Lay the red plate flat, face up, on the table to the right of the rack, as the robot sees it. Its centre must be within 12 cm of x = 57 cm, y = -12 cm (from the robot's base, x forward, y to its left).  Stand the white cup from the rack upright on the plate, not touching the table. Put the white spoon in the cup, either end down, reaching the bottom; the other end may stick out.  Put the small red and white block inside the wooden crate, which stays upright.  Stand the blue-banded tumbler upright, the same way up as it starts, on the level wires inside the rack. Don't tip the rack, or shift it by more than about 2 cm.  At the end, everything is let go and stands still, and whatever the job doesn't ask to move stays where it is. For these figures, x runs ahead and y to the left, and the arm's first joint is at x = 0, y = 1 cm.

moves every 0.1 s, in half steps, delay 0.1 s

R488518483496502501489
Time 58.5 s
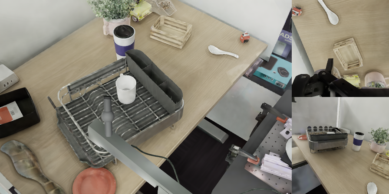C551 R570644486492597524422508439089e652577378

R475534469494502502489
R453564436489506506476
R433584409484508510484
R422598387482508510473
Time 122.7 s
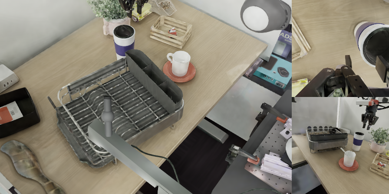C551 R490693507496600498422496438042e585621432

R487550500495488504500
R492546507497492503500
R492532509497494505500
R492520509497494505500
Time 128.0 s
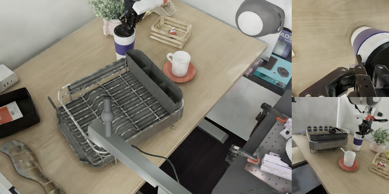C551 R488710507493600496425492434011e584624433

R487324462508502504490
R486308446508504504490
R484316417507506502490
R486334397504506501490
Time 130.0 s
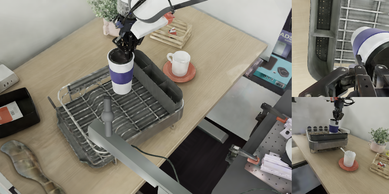C551 R489693450495600493426491433011e598593407

R501526504506504498490
R501522504506504498490
R499518504506504500490
R499514504506504500490
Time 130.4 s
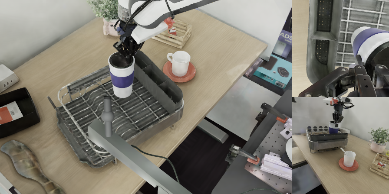C551 R489697450495600493426491433011e597593407

R501512504506504500490
R501512504
R501512504
R501512502
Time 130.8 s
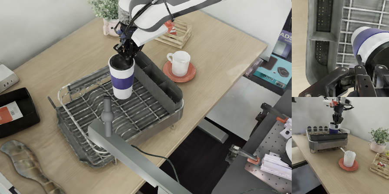C551 R489699450494600493426491433011e597593407

R501508502
R499504503
R499502503
R499502503
R501502502
R501502502
R501502502
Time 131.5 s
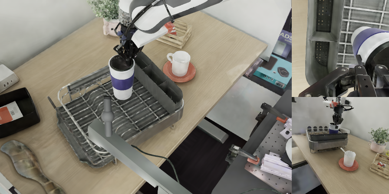C551 R489700450494600494426492434011e596594407

hold
R503504501
R503504503
R505504503
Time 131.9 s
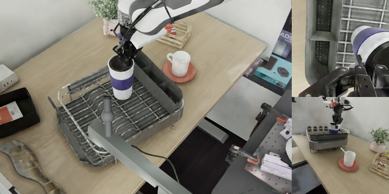C551 R489700450494600496425493434011e596594407

R505504503
R505504503
R505504503499500498519
R505504503499500498519
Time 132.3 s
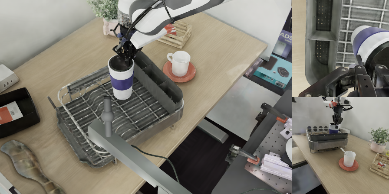C551 R489700450494600496425493434011e596594407

R505504503499500498518
R501498502498500501510
R496494499
R493492498
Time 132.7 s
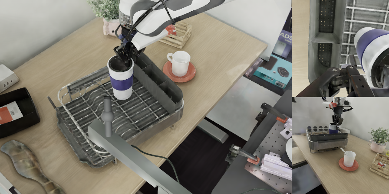C551 R490701450495600496425494434030e596594407

R493492498
R495492497
R495492497
R495494497
R497496497
R499476496
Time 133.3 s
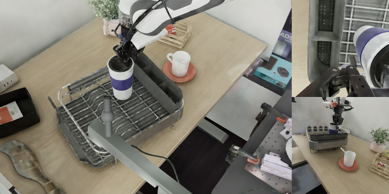C551 R489700451495600496425494434030e596593407

R499456496
R503422495
R508392493
R510384492
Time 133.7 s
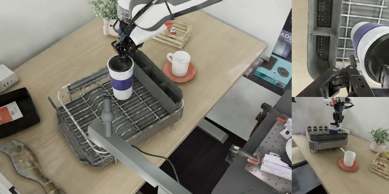C551 R488692451493600497425493434030e598592406

R512386492
R512414492
R511438494
R511470494496500495500
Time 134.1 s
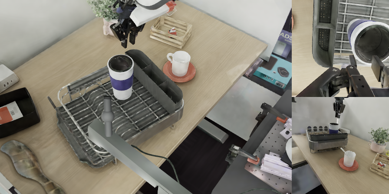C551 R488676451492600497425492434030e601590405

R509490495496500495500
R509500495496500495500
R509504495496500495500
R509504495496500495500
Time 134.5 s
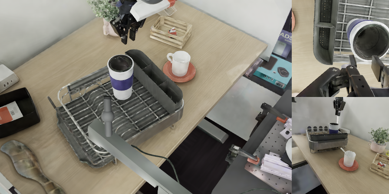C551 R489675450493600496425493434030e602589404

R505502496
hold
hold
hold
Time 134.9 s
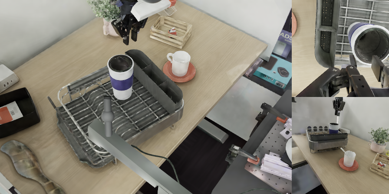C551 R490675450495600495425493434030e602589405

R496502501
R496504501
R498502501
hold
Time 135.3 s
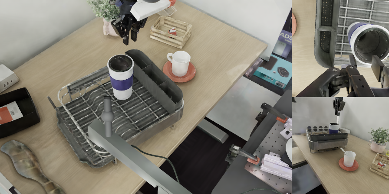C551 R489675450495600495425493434030e602589405

hold
hold
hold
hold
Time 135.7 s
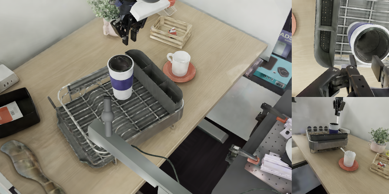C551 R489675450495600495425493434030e601590405

hold
hold
hold
hold
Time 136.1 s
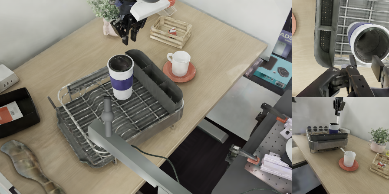C551 R489675450495600495425493434030e601590405

hold
hold
hold
hold
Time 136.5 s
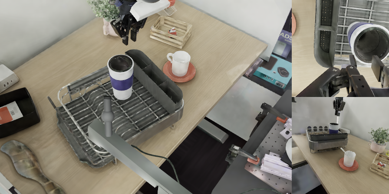C551 R489675450495600495425493434030e601590405

done
